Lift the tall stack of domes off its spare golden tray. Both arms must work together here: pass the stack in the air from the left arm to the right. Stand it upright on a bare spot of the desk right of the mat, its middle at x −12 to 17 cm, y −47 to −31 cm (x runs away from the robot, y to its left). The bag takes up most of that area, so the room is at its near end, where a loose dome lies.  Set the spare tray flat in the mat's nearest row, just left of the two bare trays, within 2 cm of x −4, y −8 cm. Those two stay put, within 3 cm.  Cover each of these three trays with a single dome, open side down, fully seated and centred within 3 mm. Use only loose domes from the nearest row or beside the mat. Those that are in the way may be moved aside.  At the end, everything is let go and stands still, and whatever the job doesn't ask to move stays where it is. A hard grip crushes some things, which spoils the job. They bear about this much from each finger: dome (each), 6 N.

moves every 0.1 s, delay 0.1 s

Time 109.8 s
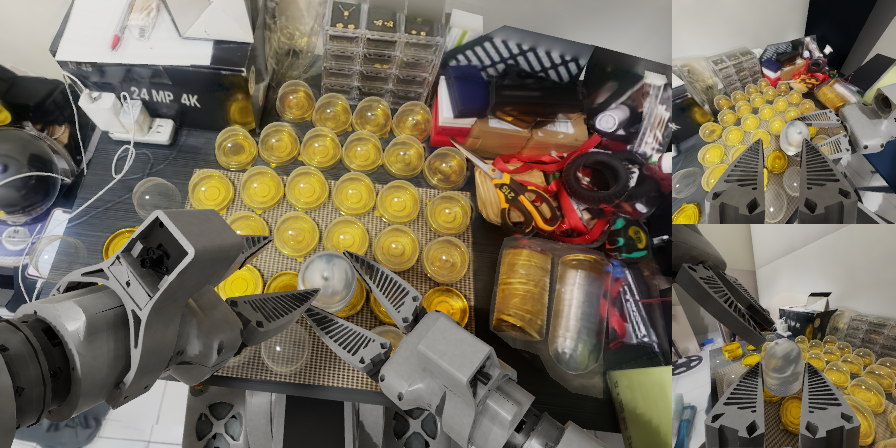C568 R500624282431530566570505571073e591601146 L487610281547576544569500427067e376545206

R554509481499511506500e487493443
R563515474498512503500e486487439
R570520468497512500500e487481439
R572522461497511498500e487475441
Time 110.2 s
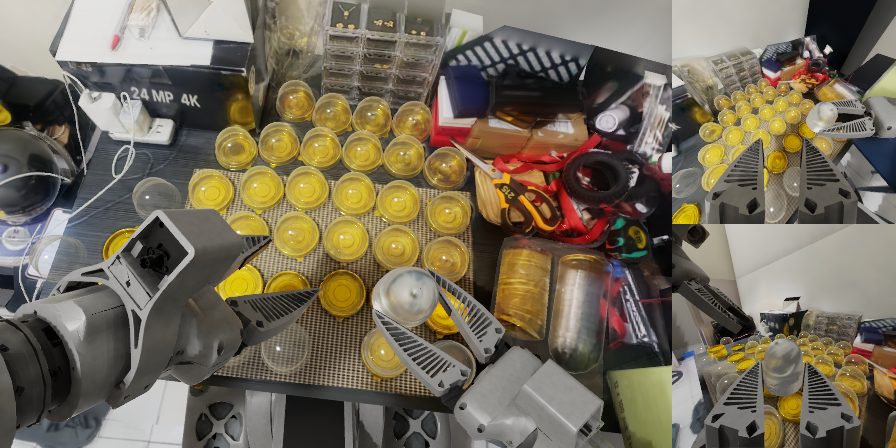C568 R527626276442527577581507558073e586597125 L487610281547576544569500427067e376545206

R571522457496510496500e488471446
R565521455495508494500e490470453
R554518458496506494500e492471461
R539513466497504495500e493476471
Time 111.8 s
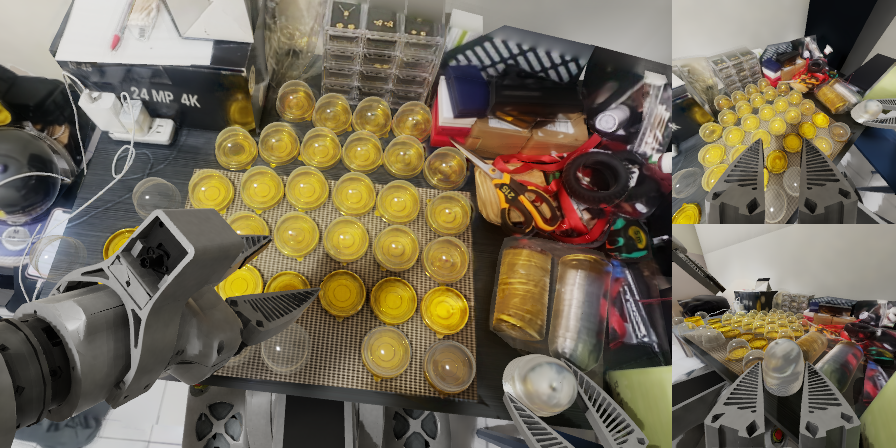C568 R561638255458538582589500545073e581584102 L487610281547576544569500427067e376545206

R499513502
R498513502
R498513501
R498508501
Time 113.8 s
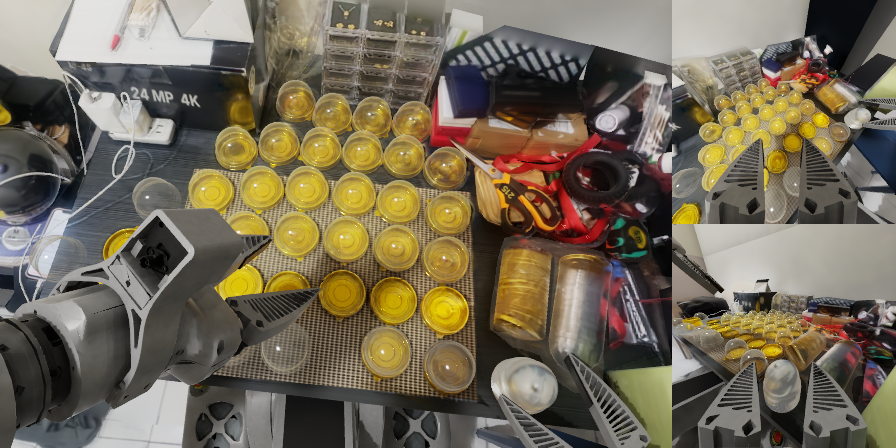C568 R562632254458536583589500545092e581583101 L487610281547576544569500427067e376545206

R501474485
R500488490
R499499494
R500502497
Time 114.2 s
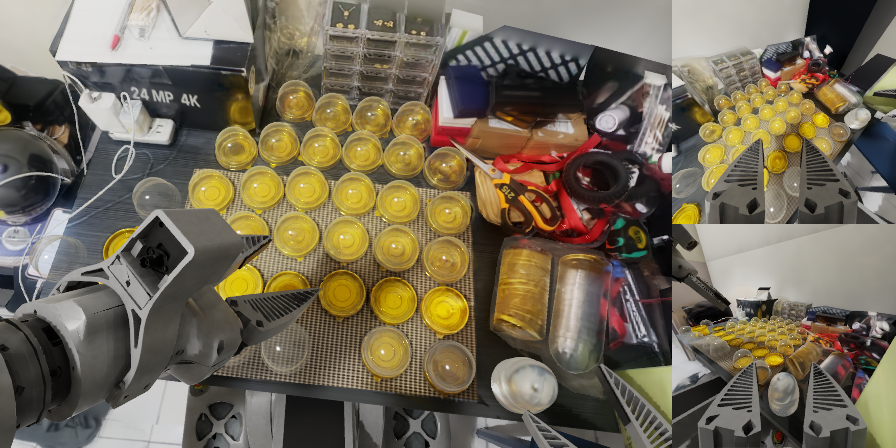C568 R563625251458537583589501545092e582577098 L487610281547576544569500427067e376545206

R500501498
hold
hold
hold
hold
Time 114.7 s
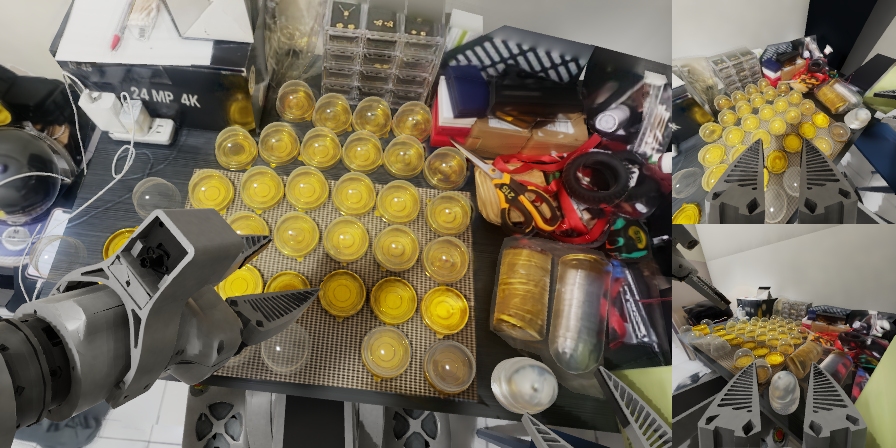C568 R563626250458537583589501545092e581577097 L487610281547576544569500427067e376544206

hold
L499501501e501499501
L496503506e500497501
L491507512499499501500e500495501
L485511518e500494501
L479513523499499501500e498492499
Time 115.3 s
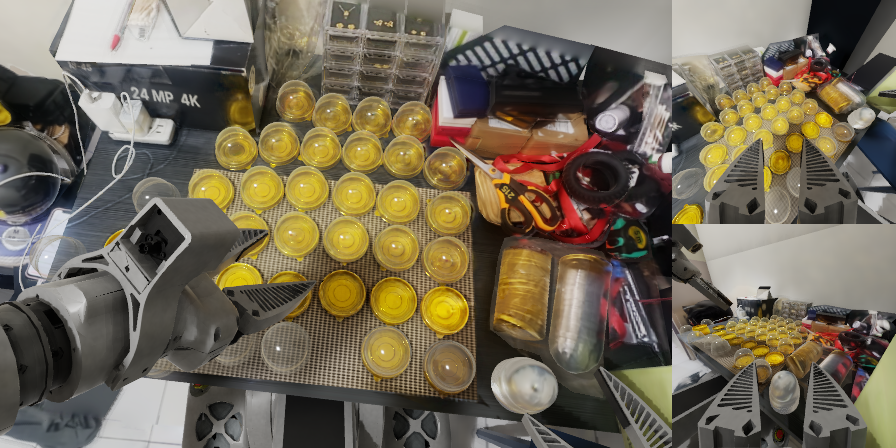C568 R563626250458538583589501545092e581577097 L484612286546577544569500427067e376543206

L472517525498498502500e498491498
L465518527498498502500e498490498
L458518527498498503500e497489496
L451520524497498504500e497489496
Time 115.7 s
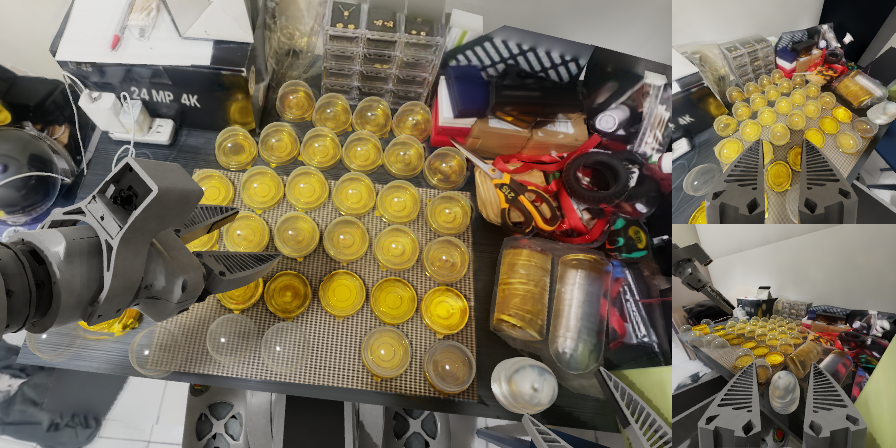C568 R563626250458538583589501545092e581577097 L471621296543580542570500429067e375540206

L447520521496499504500e497489496
L443520517496499505500e496489495
L440519512496498505500e496490495
L441517507495498505500e496491494
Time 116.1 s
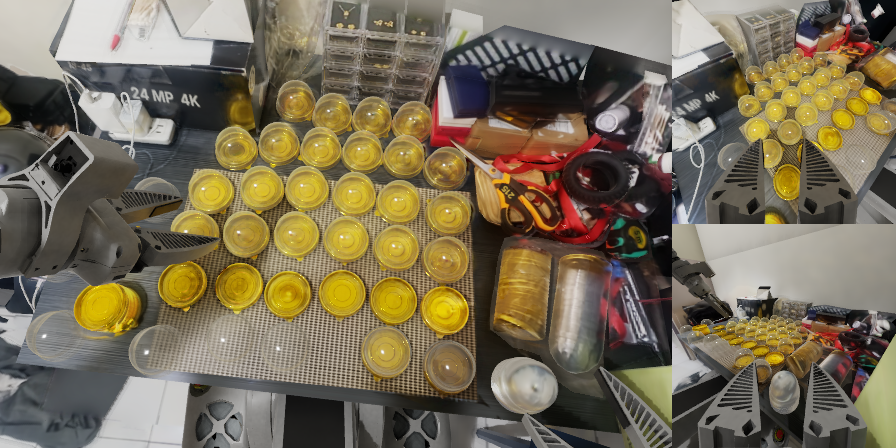C568 R563626250458538583589501545092e581577097 L445631303536586537571501429067e374535204

L443515502495498505500e497492495
L449512498495498504500e497493495
L456509497496498504500e497495495
L467507497497499503500e498496497
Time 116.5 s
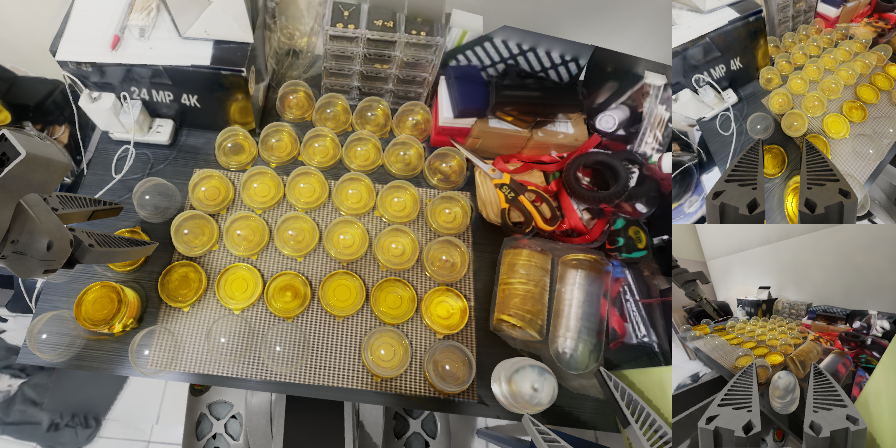C568 R563626250458538583589501545092e581577097 L428635302531589532572501430067e373533203

L480505496497499502500e499498498
L491501499e499499499
L498501499
L500501498
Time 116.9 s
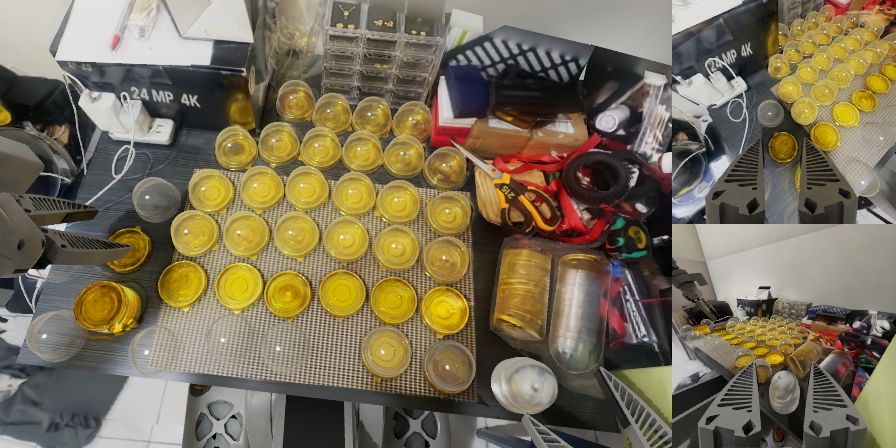C568 R563626250458538583589501545092e581577097 L423637302529591531572500431067e373533202

L499501498
L499501498
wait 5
L501515501e501506501
L501541501e503518505
L501550500e504521506
L501530498e502513503
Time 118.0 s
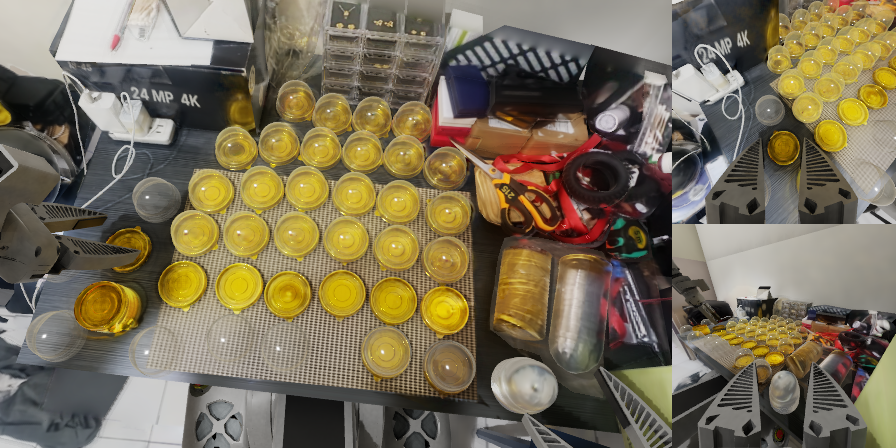C568 R563626250458538583589501545092e581577097 L423648301529591530573500431067e374536203

L500509499
L499501502
L499501502
L499500502
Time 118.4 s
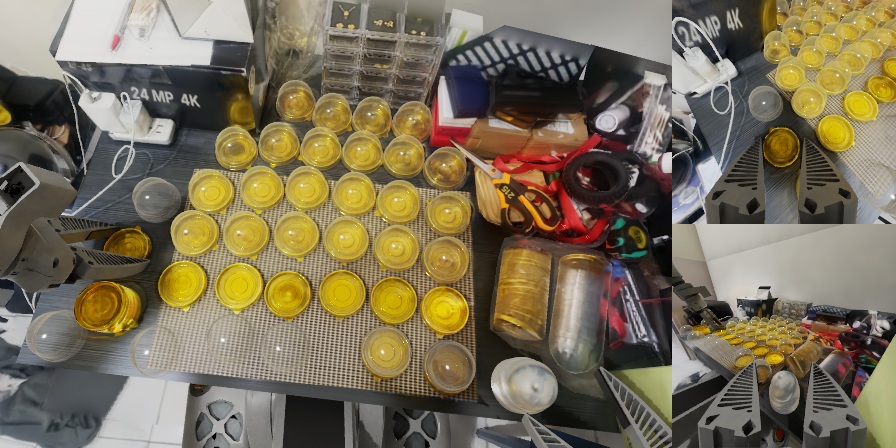C568 R563626250458538583589501545092e581577097 L423651301529591530572500431067e374539204

L499500502
hold
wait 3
L500500500501500500483
L500500500500500500483
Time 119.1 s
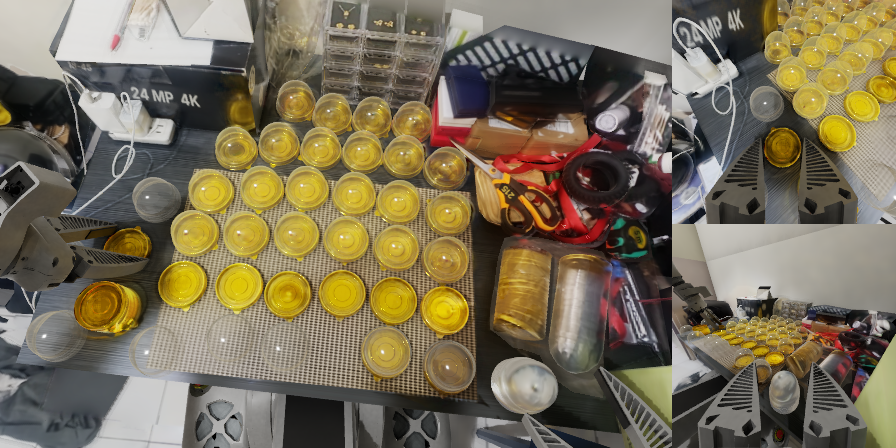C568 R563626250458538583589501545092e581577097 L422651302529591531573501431058e374539204

L501500499500501499493
hold
hold
hold
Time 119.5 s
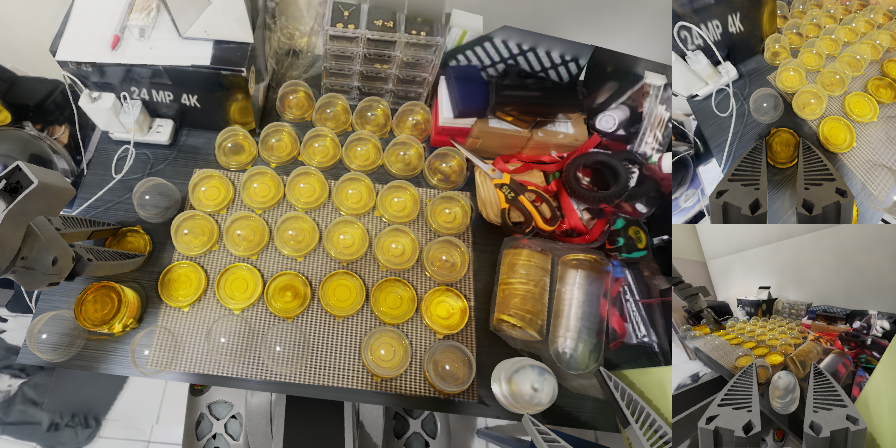C568 R563626250458538583589501545092e581577097 L423650302530590531572500431055e374539204

L499501499500500500506
hold
L500492500
L501484500
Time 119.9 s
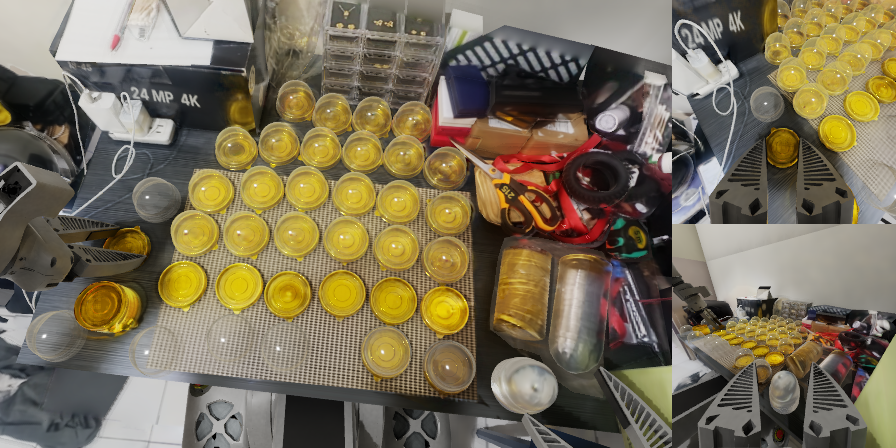C568 R563626250458538583589501545092e581577097 L422650301529591531572500431055e374538203

L501470500
L502460501
L502464502
L501472501
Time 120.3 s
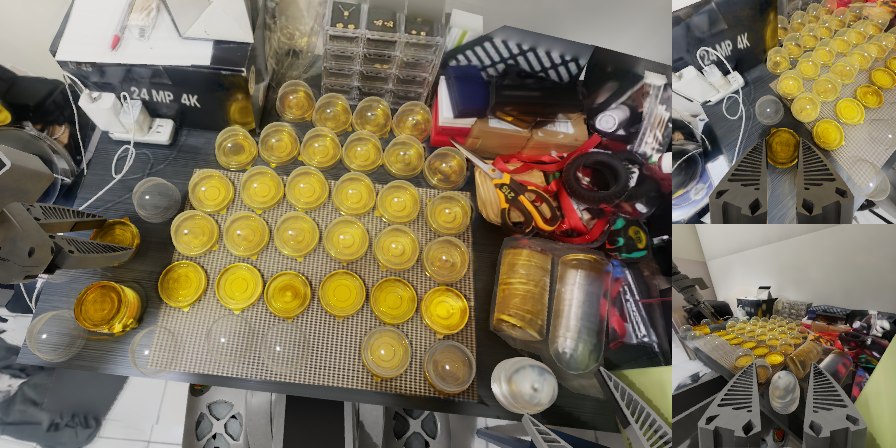C568 R563626250458538583589501545092e581577097 L422637301529591531572500431055e373534202

L501484500
L502493500
L502497499
L502498499
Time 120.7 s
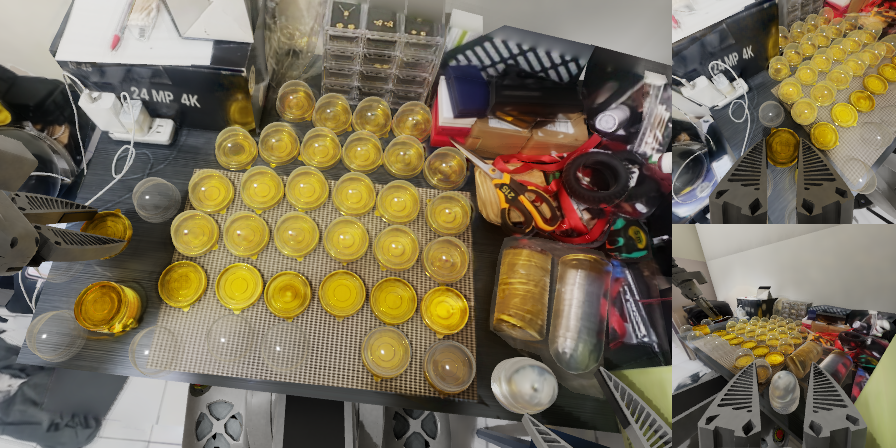C568 R563626250458538583589501545092e581577097 L422634301529591531572500431055e373532202

L502498500
L502498500
L501498500
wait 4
L504500500e501500502
L515501501501501500500e503501505
L529502503502503499500e505502509
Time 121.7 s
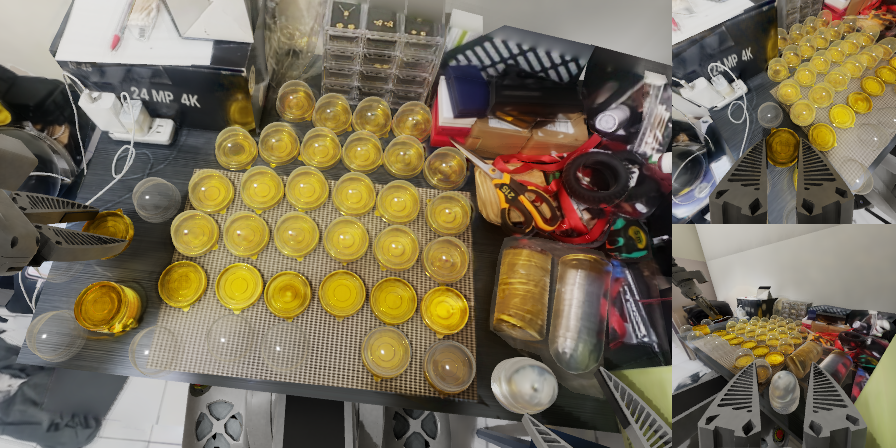C568 R563626250458538583589501545092e581577097 L427634302530590531572500430055e373533203

L542503501502504498500e507503513
L554502501503504497500e509503515
L564502498503505497500e512503518
L569501494503506497500e514502520
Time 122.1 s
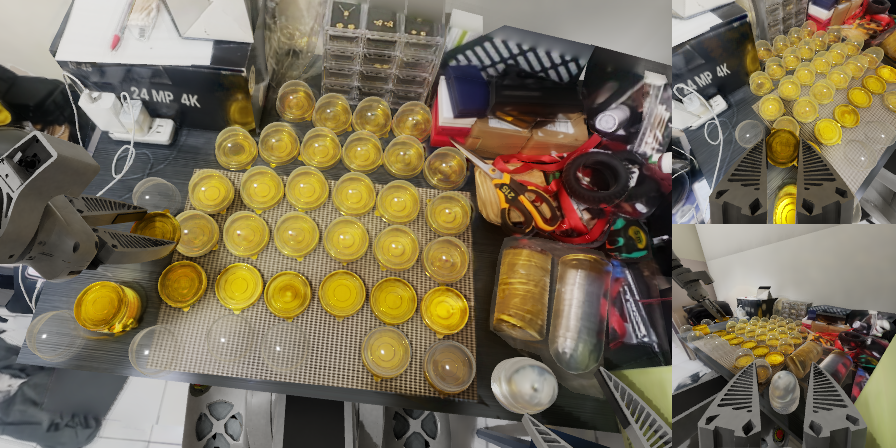C568 R563626250458538583589501545092e581577097 L445635301535588532568499427055e376533208

L572499488502506498500e516502521
L571499482502505498500e517502522
L568501474501505499500e518501521
L563501470500505500500e519500520
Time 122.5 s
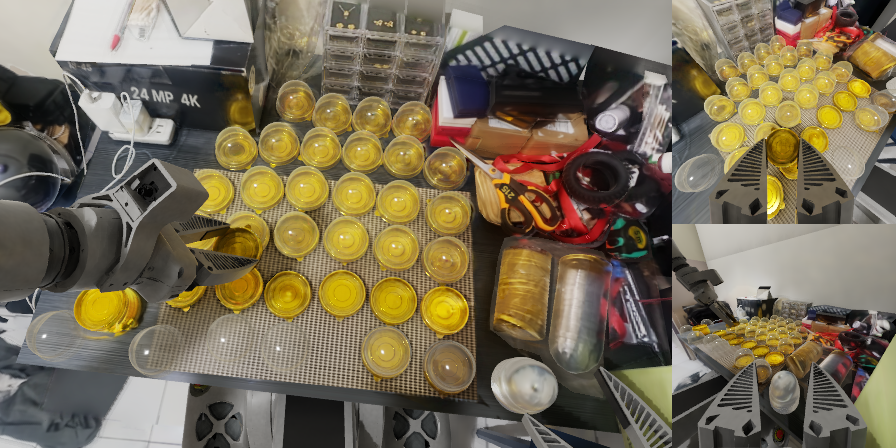C568 R563626250458538583589501545092e581577097 L474636293539587531563498423055e383534216

L556500467500504501500e520500520
L548502464500504501500e519499517
L539503463499504502500e518499516
L530502465499503503500e518499514
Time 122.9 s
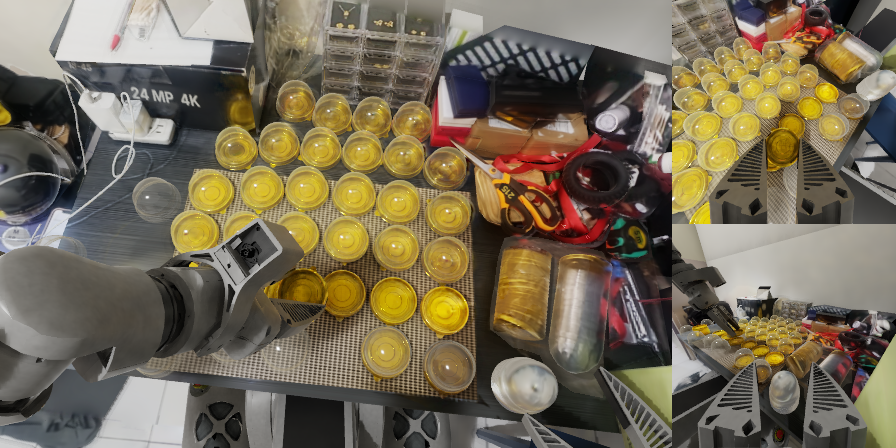C568 R563626250458538583589501545092e581577097 L493637278539588527559498420055e390534223

L522503468499503504500e517499513
L516503473499503504500e514499510
L511502481500502503500e511499507
L506501489e506499504
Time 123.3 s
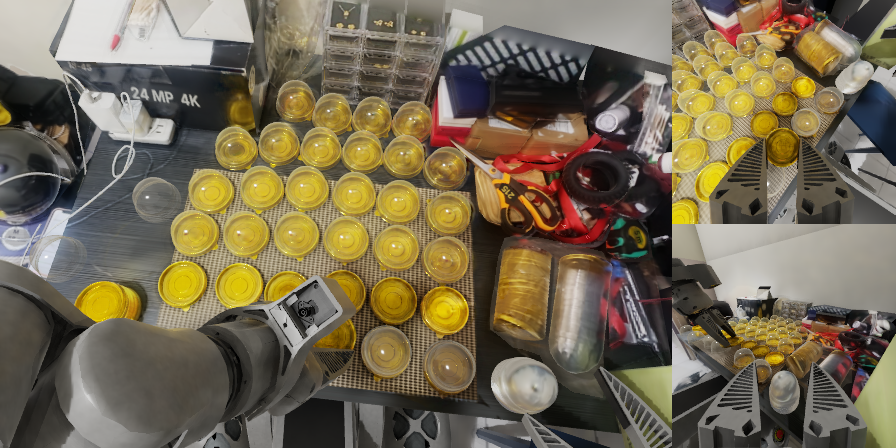C568 R563626250458538583589501545092e581577097 L500638266535590524556500417055e395534227

L502501496e503499502
L500501500
hold
hold
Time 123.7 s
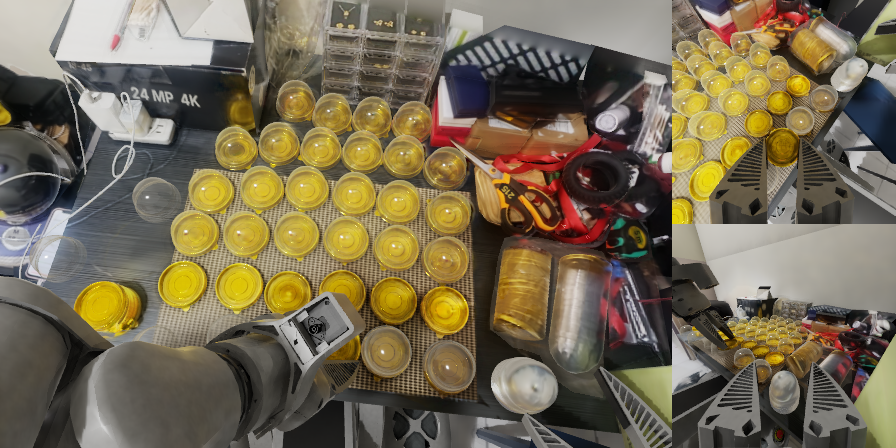C568 R563626250458538583589501545092e581577097 L500638265535590524556500417055e396534227

hold
L500505501
L500510501
L500520500
L500528500
L500523498
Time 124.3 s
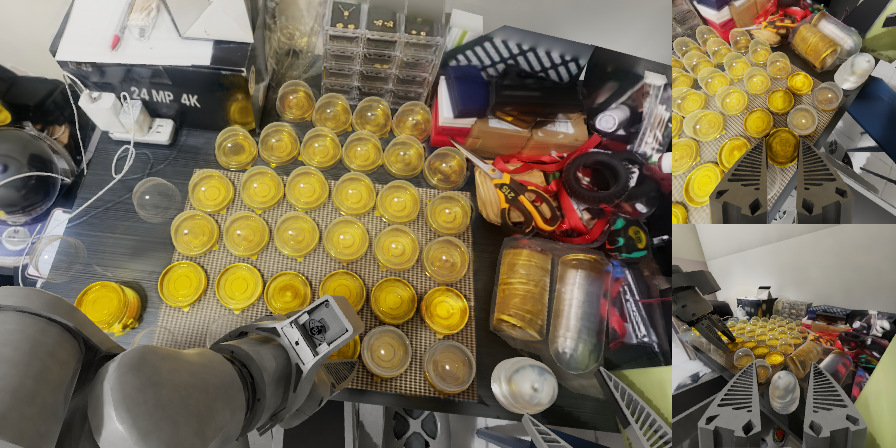C568 R563626250458538583589501545092e581577097 L500645266535590525556501417055e396536227

L500515498
L500509500
L500507500
L500504500499500500514
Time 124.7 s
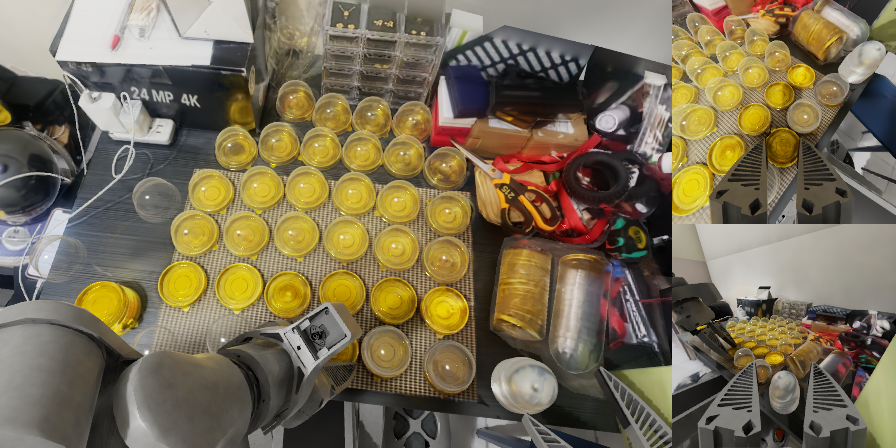C568 R563626250458538583589501545092e581577097 L500649265535590524556500417055e397539228

L499502500499500500508
L499501501
L499501501
L498501501
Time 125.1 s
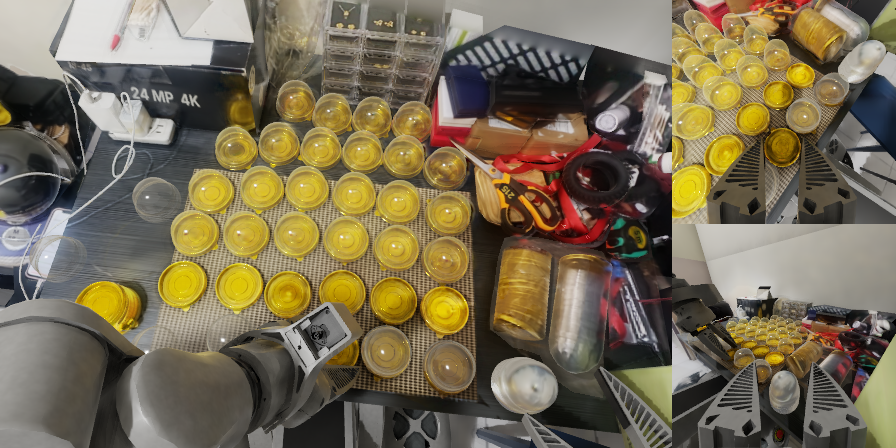C568 R563626250458538583589501545092e581577097 L500649265535591524556499417064e397539228

hold
L500493501
L500486501
L500474502501500500506
L500466501501500500506
L500469501
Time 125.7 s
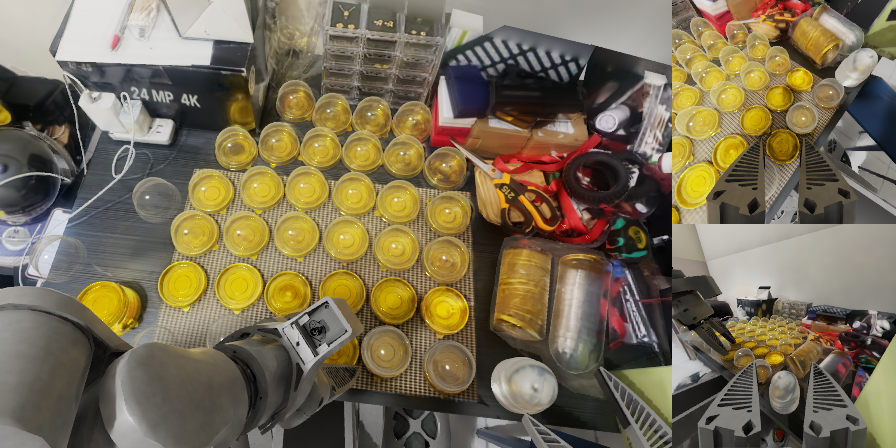C568 R563626250458538583589501545092e581577097 L500641265535591523557499418068e396535228

L500476502
L500487501
L500495500
L500499499
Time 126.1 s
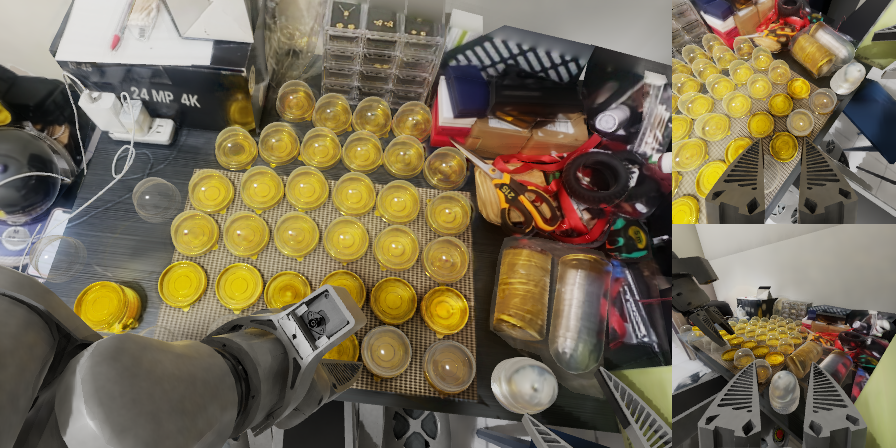C568 R563626250458538583589501545092e581577097 L500635266535591524557500418068e395531226

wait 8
L490500500500499500500e493499495
L466501501500496500500e475498481
L448502501500494500500e463498469
L454502501500494501500e469499472
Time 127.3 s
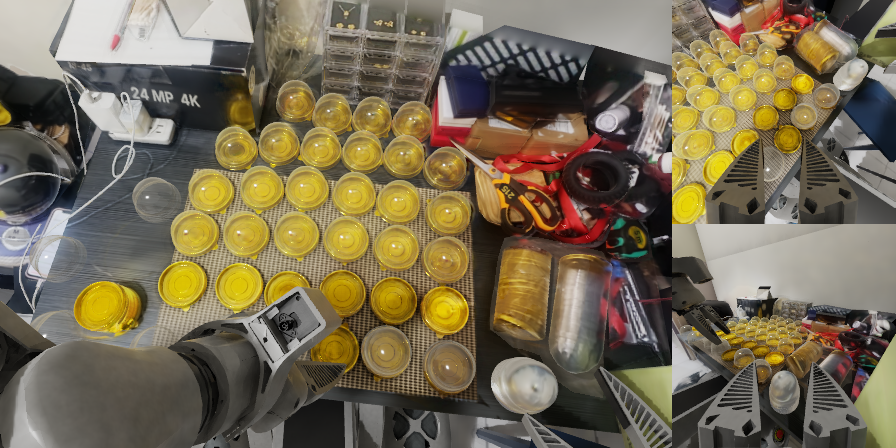C568 R563626250458538583589501545092e581577097 L489635265534590525560500420068e389531222

L477502500500497501500e486500486
L494502500
hold
hold
